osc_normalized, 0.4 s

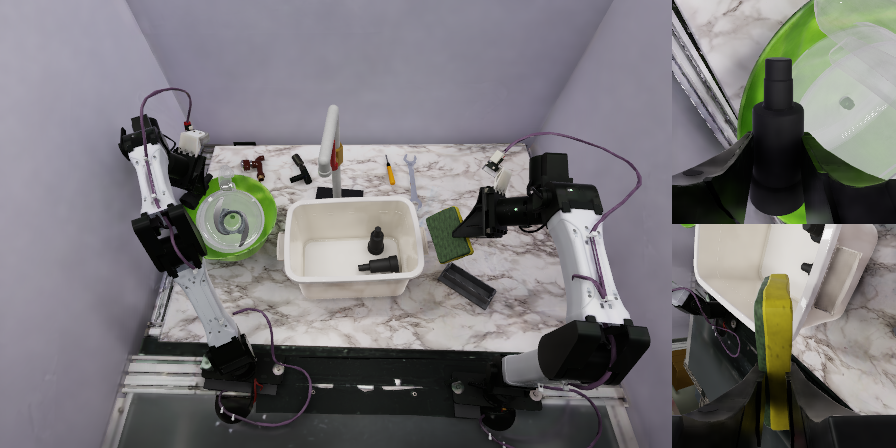R 273 -177 280, 25 78 -57, 38 -62 -69, 13. L 426 495 169, 44 -22 -87, -31 -95 9, 37. Camera -162 30 974, 53 8 -85, 10 -99 -3

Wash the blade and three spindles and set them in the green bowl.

[0.000, 0.000, 0.000, 0.000, 0.000, 0.000, 1.00, -0.025, -0.009, -0.062, -0.007, 0.030, 0.009, 1.00]
